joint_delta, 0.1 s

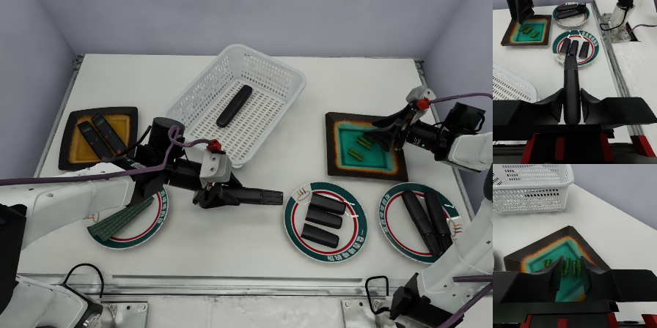R joints -25 119 60 19 -70 -39, 450 -344 64, 63 75 -23, 77 -64 0, 36. L joints -28 93 45 5 60 42, 248 18 113, -9 -93 -35, -99 11 -2, 35. Camera 1 5 707, 47 -1 -88, -2 -100 1

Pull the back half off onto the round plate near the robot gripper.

R531422443486489497501 L515514479564523467465
